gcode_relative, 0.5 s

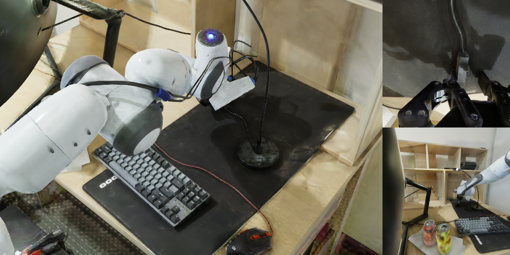R 838 123 24, 34 14 -93, -89 36 -27, 40. Camera -80 -572 995, 54 48 -69, 66 -75 0

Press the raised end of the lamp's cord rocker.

G91 G1 X0.7 Y-1.2 Z0.3 A0.0 B0.0 C0.0 S40.0
